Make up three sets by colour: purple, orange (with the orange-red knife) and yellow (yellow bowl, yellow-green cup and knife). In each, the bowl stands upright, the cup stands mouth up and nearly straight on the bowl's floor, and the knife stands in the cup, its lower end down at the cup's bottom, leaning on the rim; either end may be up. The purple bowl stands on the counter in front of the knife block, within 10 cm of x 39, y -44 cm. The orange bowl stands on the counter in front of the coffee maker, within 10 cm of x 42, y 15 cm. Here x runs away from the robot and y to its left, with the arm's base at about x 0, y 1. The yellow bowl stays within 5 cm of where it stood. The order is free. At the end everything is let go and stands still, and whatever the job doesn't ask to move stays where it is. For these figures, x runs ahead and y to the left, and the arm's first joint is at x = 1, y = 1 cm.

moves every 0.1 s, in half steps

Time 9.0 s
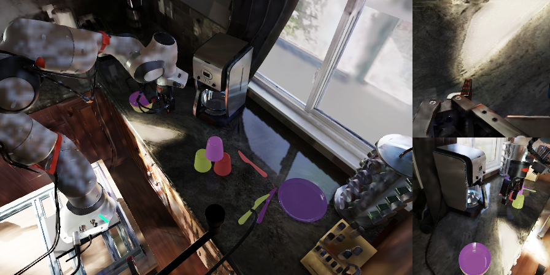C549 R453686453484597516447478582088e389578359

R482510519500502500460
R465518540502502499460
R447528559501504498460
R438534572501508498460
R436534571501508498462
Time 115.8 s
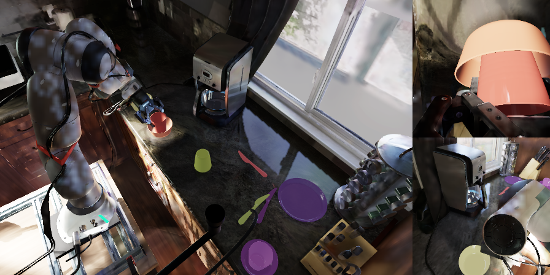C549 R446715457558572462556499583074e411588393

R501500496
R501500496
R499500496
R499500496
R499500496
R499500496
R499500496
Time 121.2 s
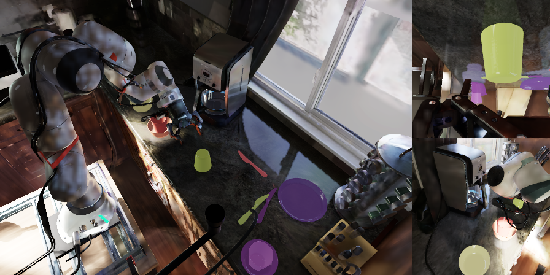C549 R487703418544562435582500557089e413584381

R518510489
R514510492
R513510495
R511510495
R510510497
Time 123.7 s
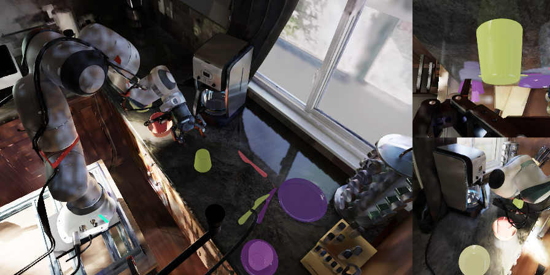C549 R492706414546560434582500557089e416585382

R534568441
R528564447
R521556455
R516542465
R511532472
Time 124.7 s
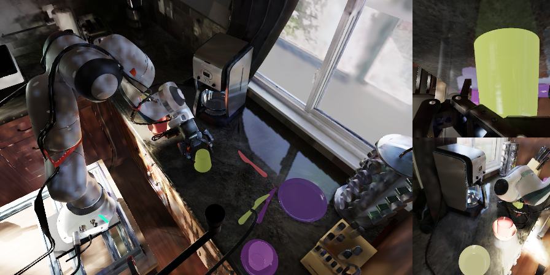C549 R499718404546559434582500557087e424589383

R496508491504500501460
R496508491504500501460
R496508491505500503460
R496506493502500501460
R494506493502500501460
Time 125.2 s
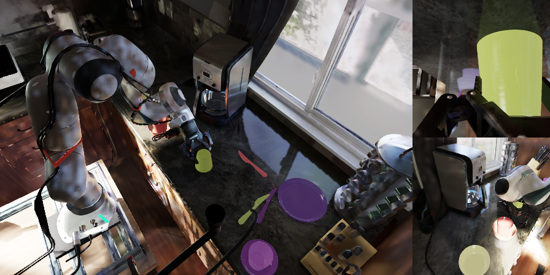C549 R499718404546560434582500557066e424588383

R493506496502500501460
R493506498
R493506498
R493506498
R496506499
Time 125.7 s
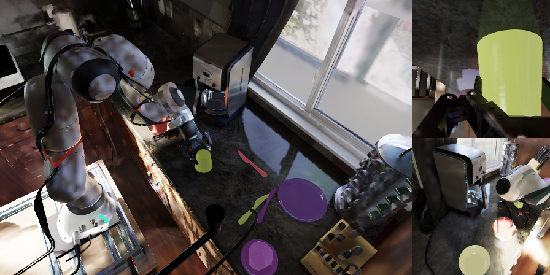C549 R499718403546560435582500557066e423588382

R496480499
R496456501
R496456501
R498456501
R501460502
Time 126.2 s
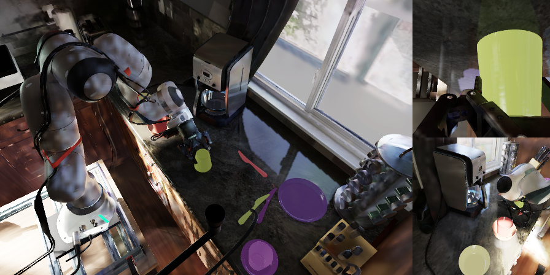C549 R498717403546561435582498557066e421587381

R502466501
R503470503
R503472503
R505474505
R505478503
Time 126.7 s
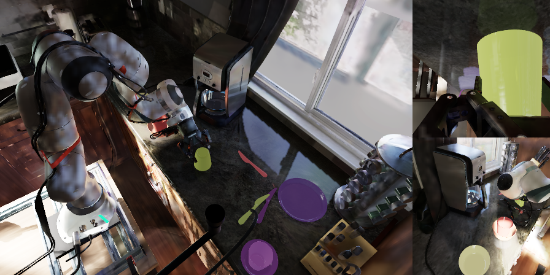C549 R498714403545562436582499557066e419586380

R503486503
R502494501
hold
hold
R501504502
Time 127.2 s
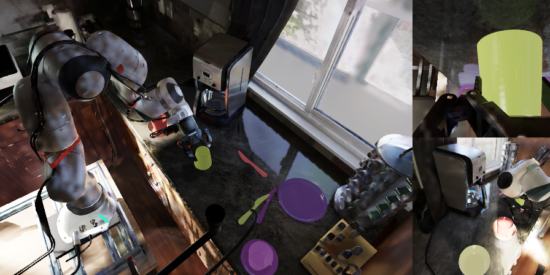C549 R498712403545561435582500557066e418585380

R501504504
R501506504
R501506504
R501506504
R501504502
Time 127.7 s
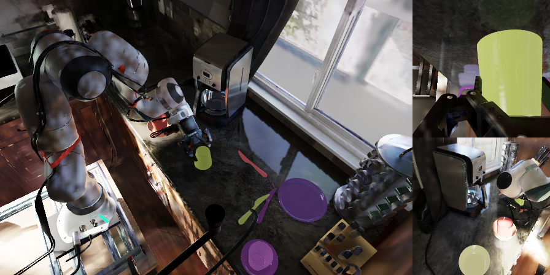C549 R498712403545561435582500557066e419586380

hold
hold
hold
hold
R499494502512500507490
R496490507522498515490
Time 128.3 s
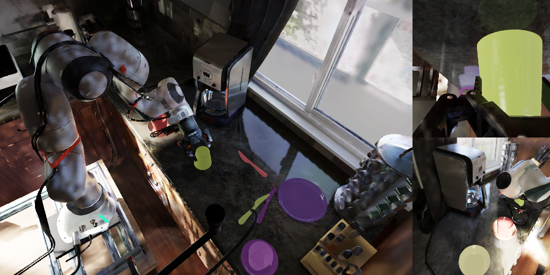C549 R498713404543563435583501556066e419585380

R495486512535496524490
R496476509542494526490
R492472502544492528490
R489472499546492527490
R483478498546492527490
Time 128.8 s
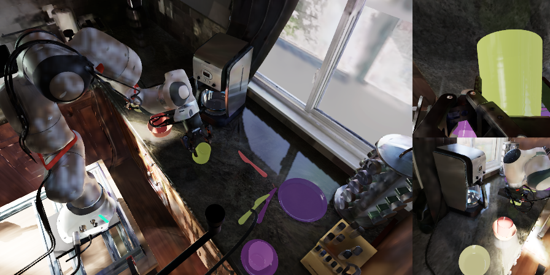C549 R498711409529584455582502557066e411582374

R484482500546492527490
R484486500544492528490
R484488502544492528490
R486492504544492526490
R489494505544494526490
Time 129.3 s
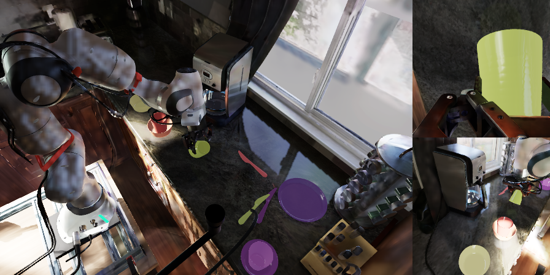C549 R495709412510598482580503560066e405580369

R489498505544494526490
R487500507542494526490
R491504513542494526490
R492506517540494527490
R492514519539496529490
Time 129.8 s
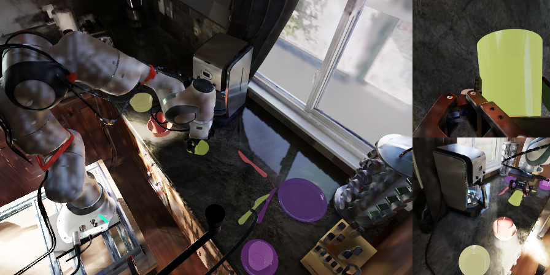C549 R492710414491599511577500563066e407580367

R495520520539496531490
R497526521540496533490
R499530521540496535490
R503534518538496536490
R506536515538496536490
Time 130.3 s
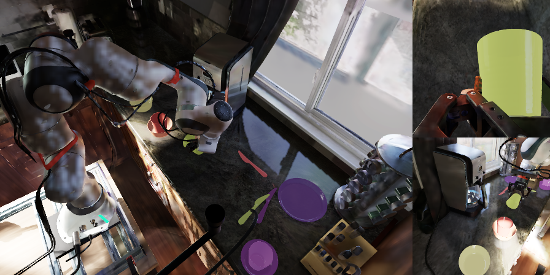C549 R489713420470588535575500566066e417583369

R508538508535496532490
R511538503530498529490
R510534499523500525490
R512524497515500517490
R509520496509502510490
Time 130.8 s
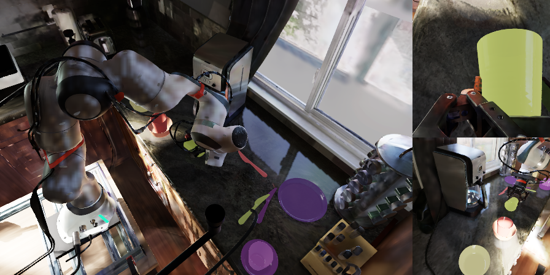C549 R490719422456575549574500568066e431589370

R509516494506502507490
R504516491504502507490
R503516489502502506490
R505518486
R505514486
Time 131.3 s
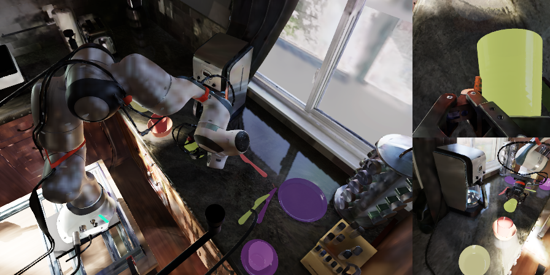C549 R490722423454573550573500568066e434591371

R505510486
R505506486
R505504486
R503502487
R500502492
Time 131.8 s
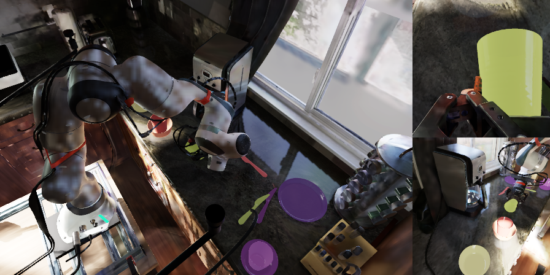C549 R491723421454573550574500567066e435591370

hold
hold
R497500503
hold
hold
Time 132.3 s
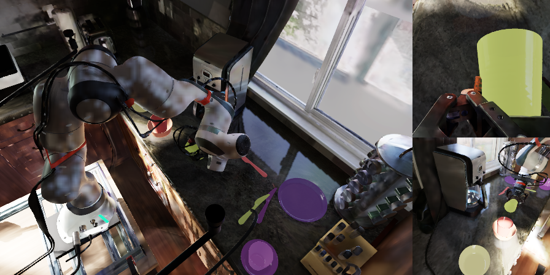C549 R490723421453573551574500567066e435592370

hold
hold
R499500498500502500523
R499500498500502500523
R499500498500502500523
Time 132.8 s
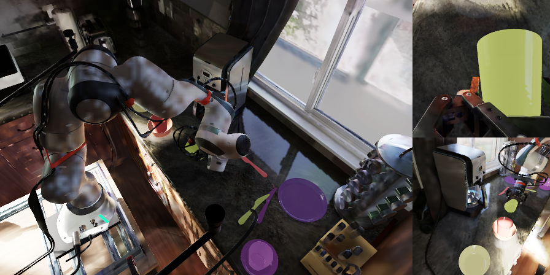C549 R491723421454573551574500567077e435592370

R499500498500500500515
R498500501500500500506
hold
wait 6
R498500501489500490500
R498502501478500481500
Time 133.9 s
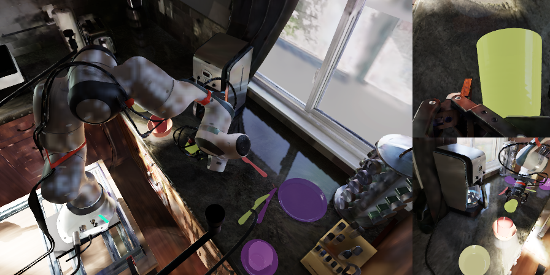C549 R491723421455574550574500567088e434591370

R496502501468500471500
R490496501460500465500
R487490499456500460500
R488488495456500460500
R487488491456500460500
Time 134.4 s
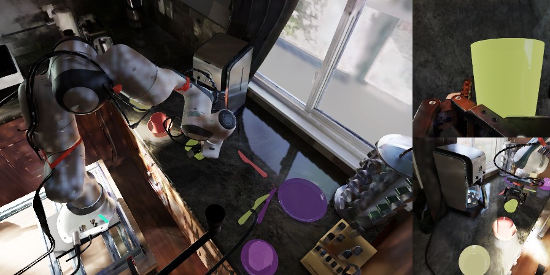C549 R491724423471591531574501567088e425586373

R491488490456500460500
R494490491458500459500
R494490493458500459500
R495490497460500459500
R496490499462500458500
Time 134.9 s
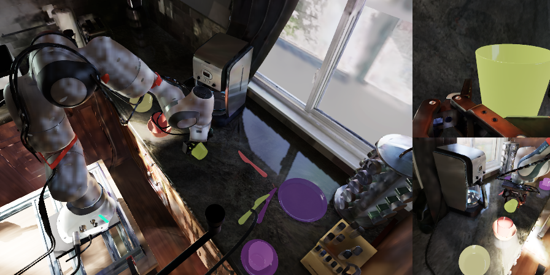C549 R490724422493600503574503567088e416583374

R496490501464500458500
R497488503465500460500
R497488505465500460500
R498488507465500460500
R497488505463500462500
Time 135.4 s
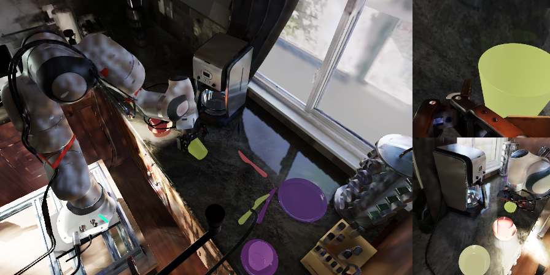C549 R489724422517596478575502566088e414583375

R500488506461500463500
R506490509466498465500
R512492513469498469500
R516496514480498478500
R516498514488498487500
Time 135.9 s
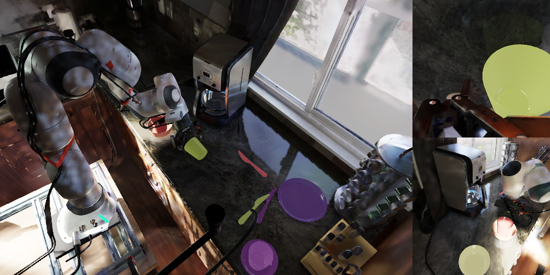C549 R487722421533586460576501565088e413584379

R518498514494498493500
R518498512497496495500
R516496512497496497500
R513498511497496497500
R511498510
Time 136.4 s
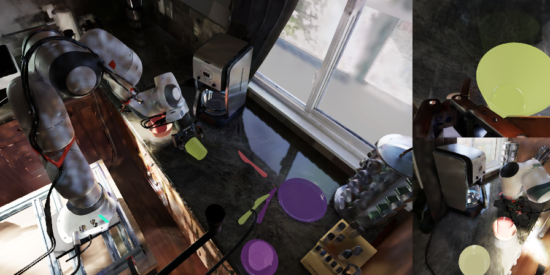C549 R488722422535584459576501566088e414584380

R506500509
R503502505
hold
hold
hold
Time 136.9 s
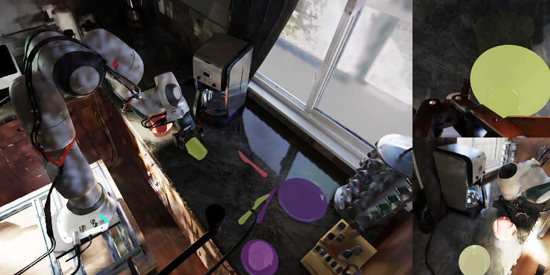C549 R489722423536584459575501566088e415585381

hold
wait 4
R498498499502500499460
R499498498502500499460
R499498498502500499460
R498498501502500499460
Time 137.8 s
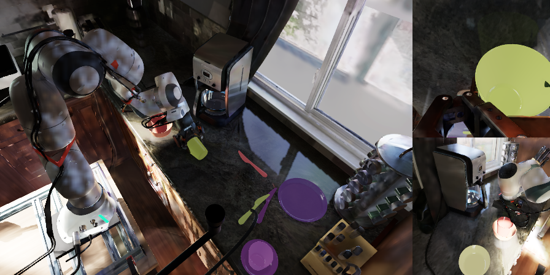C549 R489722423536584459575501566072e415585381

R498498501502500499460
R498498501502500499460
R498498501500500500460
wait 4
R498470499
R498440499
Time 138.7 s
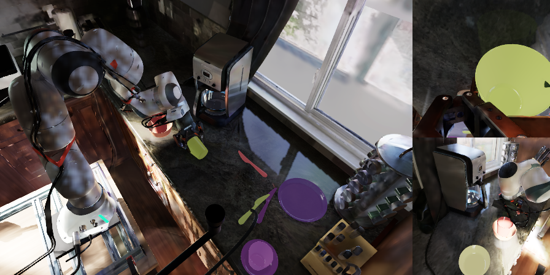C549 R490721423536584459575499566072e414584381

R497444497
R493458496
R488480493
R483496492498500507490
R483502492496500507490
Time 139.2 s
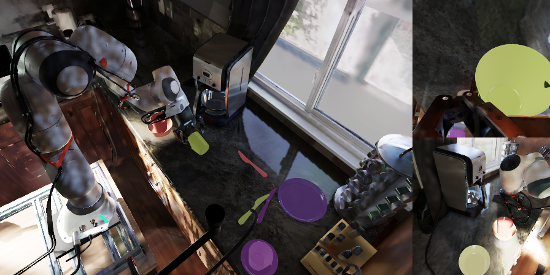C549 R490715423538583460575497566072e410582378

R486502493496500507490
R491500496498498507490
R494498500
hold
hold
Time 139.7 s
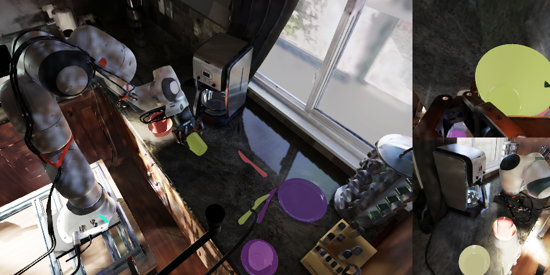C549 R489715423536584459575500566072e410582377

hold
hold
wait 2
R484482525508498508490
R468464552519496516490
R450440585529492523490
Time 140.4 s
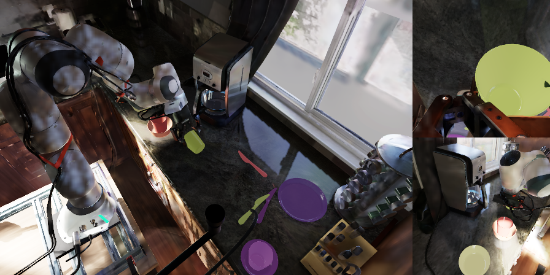C549 R485713426530588463575502567072e408582376

R443424608536488528490
R445426607536488526490
R451434598531488525490
R457448588528490522490
R471466563519492516490
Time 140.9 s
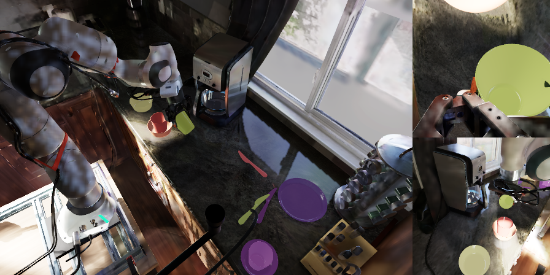C549 R473700443516597484570501572072e399579370

R471470561517494516490
R465470565518494520490
R460464575521494524490
R470470559515494519490
R468468558515494519490
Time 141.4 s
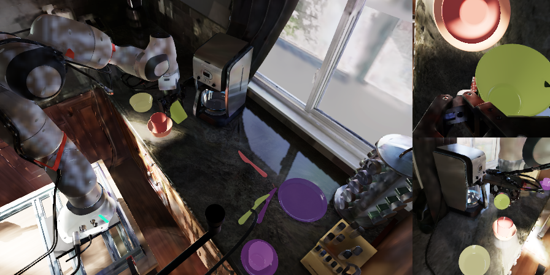C549 R465694454504600496566500575072e398579369

R462470560516496521490
R454468568517496525490
R465474555513496519490
R461478558513496519490
R455482559514496523490
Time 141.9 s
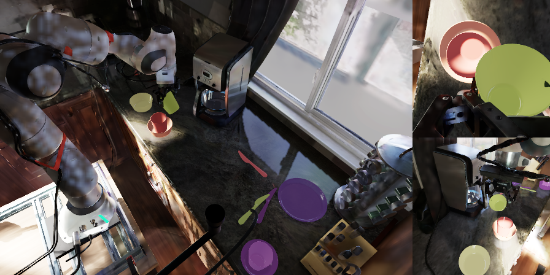C549 R455689465491599507563500578072e397579369

R447482567515496527490
R461486556511496520490
R461494558512496522490
R455502564513496526490
R446506570516496529490
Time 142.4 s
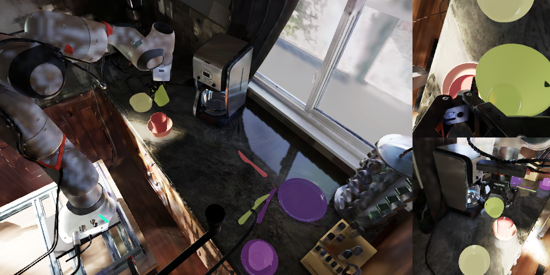C549 R444686474476595518559500581072e397579369

R465510557510498522490
R463516557510496522490
R458520561511496526490
R449524567513496528490
R443532568514494529490
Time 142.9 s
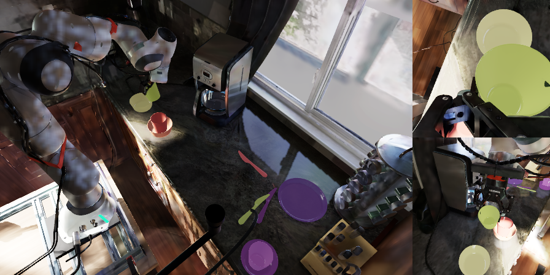C549 R432687484461588526556500583072e400580373

R442538571514494531490
R452538562511496526490
R452544562510494529490
R451546565511494528490
R452546562511494528490
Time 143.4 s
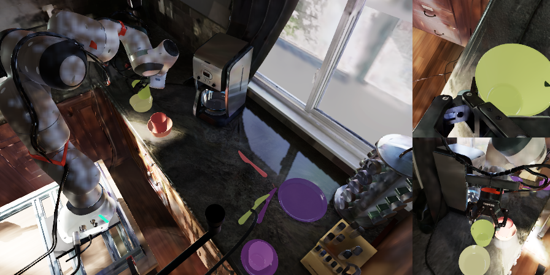C549 R420692493445577533551500586072e404582381

R455548559510496529490
R466544550507496525490
R475540546506496521490
R489536536503498518490
R495534528502498514490
